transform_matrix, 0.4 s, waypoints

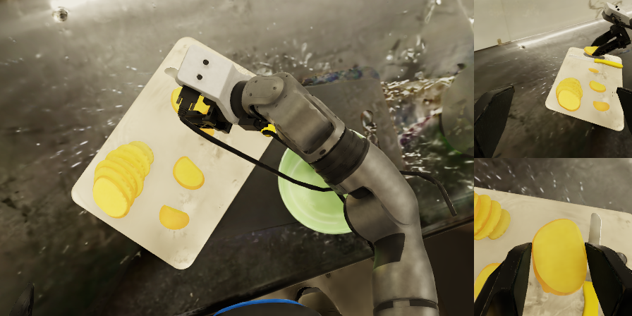R 385 49 83, 33 65 -68, 88 -47 -3, 42. L 163 271 235, 87 -39 -30, -39 -92 5, 82. Camera 102 24 842, 25 -3 -97, -13 -99 0
right matrix: 0.341 0.880 0.331 0.385 0.589 -0.475 0.654 0.049 0.733 -0.028 -0.680 0.083; gripper: 0.042
left matrix: 0.298 -0.390 0.871 0.163 -0.073 -0.920 -0.386 0.271 0.952 0.051 -0.302 0.235; gripper: 0.082

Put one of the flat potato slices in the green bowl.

right matrix: 0.214 0.952 0.218 0.297 0.747 -0.304 0.592 -0.058 0.630 0.036 -0.776 0.170; gripper: 0.000
left matrix: 0.298 -0.390 0.871 0.163 -0.074 -0.919 -0.386 0.271 0.952 0.051 -0.303 0.235
